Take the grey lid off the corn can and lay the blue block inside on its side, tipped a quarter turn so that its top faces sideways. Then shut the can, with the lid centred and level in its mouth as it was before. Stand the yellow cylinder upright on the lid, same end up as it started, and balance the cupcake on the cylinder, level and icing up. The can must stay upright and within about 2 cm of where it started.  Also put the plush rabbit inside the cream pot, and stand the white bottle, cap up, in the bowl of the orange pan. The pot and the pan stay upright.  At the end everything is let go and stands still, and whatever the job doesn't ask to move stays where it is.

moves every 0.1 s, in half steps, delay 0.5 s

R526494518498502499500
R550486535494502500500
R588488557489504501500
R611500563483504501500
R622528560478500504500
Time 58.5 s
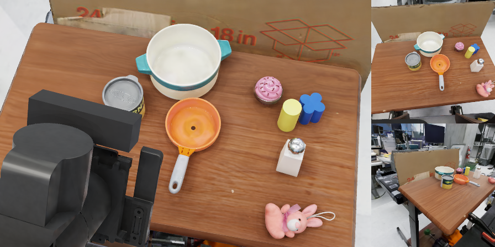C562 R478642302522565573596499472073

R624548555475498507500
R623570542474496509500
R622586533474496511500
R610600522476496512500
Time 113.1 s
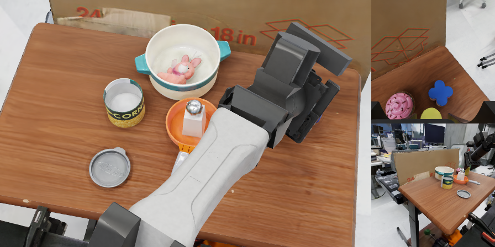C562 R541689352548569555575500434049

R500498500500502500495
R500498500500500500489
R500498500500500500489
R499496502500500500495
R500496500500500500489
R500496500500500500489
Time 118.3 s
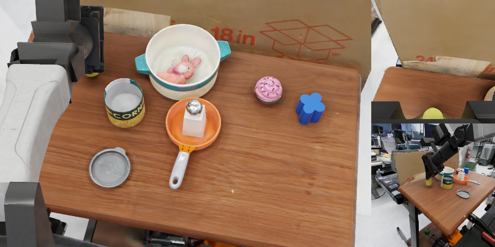C562 R457688378502568573600500497027

R500500500
R500502500
hold
hold
R500502500499500502524
R500502500499500502524
R500502500500500500517
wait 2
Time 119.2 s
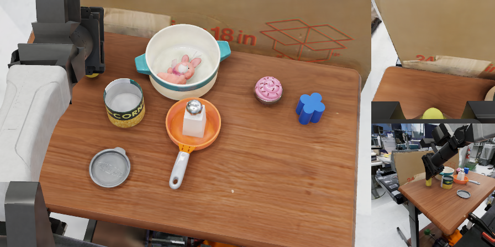C562 R457688378502568573600500497027

R502504499
R501504498
R501504498
R501484498502502501506
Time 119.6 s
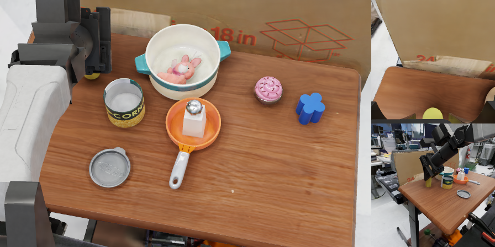C562 R457688378501568573600500498051

R502464501504502499506
R501438498508500500500
R501412496511500499500
R503376488515500500500
R507342483516502501500
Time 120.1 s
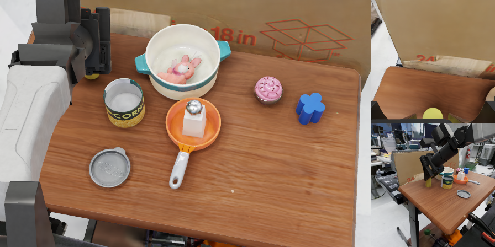C562 R457688378501568573600500498053

R523324478518500501500
R541324474518500501500
R578360475513498504500
R607398475509496505500
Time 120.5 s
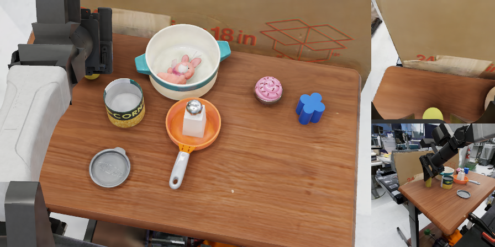C562 R457688378501568573600500498056

R633450472505492506500
R642486468502490507500
R643500466504486507500
R636510469506482508500
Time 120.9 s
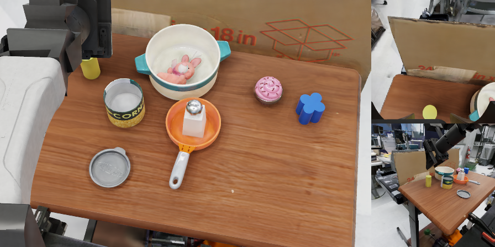C562 R461668376501563578600501498056

R630516467510480507500
R628514466512480508500
R628500460519480506500
R631486459524482503500
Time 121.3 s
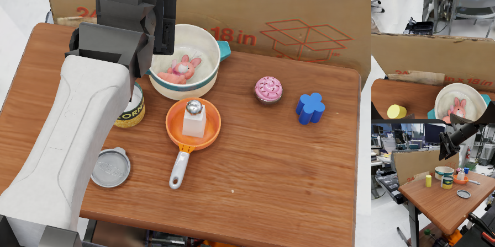C562 R488665372500561579600505496056

R629478450527482500500
R628472447530482496500
R616474446531482494500
R605478447529484494500
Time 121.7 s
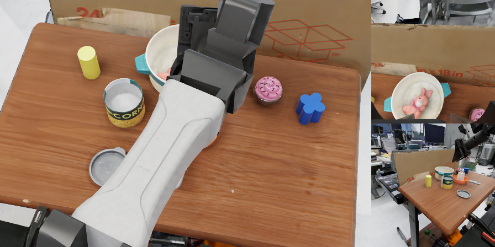C562 R513672364494559580599510499056

R579488458525484493500
R561496470523486494500
R535506487516486494500
R516512503514486496500
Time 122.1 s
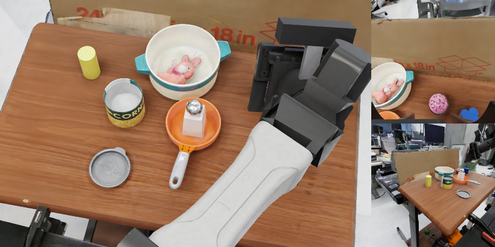C562 R534674354491552585599512502056

R500514515510488495500
R497512518508490494500
R497508516508494494500
R496510515506494495500
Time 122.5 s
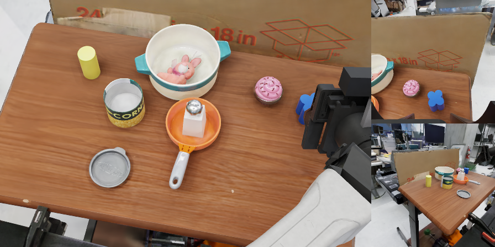C562 R551677343490544589599512506056

R494514513505496497500
R494514513
R493510510
R493504510
